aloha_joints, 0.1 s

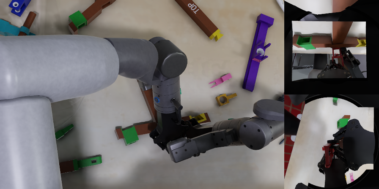R joints 83 47 -115 -121 27 35 31, 270 -53 28, 2 38 -93, 92 36 17, 24. L joints -99 11 132 -83 130 27 62, 240 -15 74, -61 -26 -75, 38 -93 1, 5. Camera 178 198 848, 24 -18 -96, 1 -98 18
[-1.730, 0.197, 2.300, -1.457, 2.263, 0.470, 1.077, 0.07, 1.453, 0.827, -2.009, -2.115, 0.463, 0.610, 0.534, 0.33]

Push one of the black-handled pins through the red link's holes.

[-1.730, 0.197, 2.300, -1.457, 2.263, 0.470, 1.077, 0.00, 1.541, 0.907, -1.985, -2.181, 0.483, 0.625, 0.607, 0.33]
